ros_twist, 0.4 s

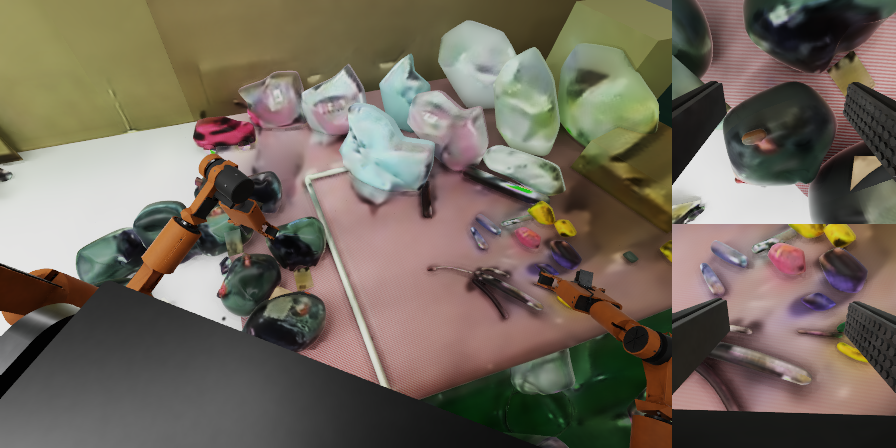R 625 -390 174, 75 1 -66, 1 -100 0, 73. L 469 393 183, 20 0 -98, -6 -100 -1, 73. Base. Head 20 53. Camera 56 21 919, 57 20 -80, 34 -94 0

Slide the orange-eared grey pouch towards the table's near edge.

right_twist: {linear: {x: 0.000, y: 0.000, z: -0.013}, angular: {x: 0.00, y: 0.01, z: 0.00}}
right_gripper: {position: 0.073}
left_twist: {linear: {x: 0.000, y: 0.000, z: -0.009}, angular: {x: 0.00, y: 0.00, z: 0.00}}
left_gripper: {position: 0.073}
cmd_vel: {linear: {x: 0.000, y: 0.000}, angular: {z: 0.000}}
head: {pan: 0.00, tilt: 0.00}
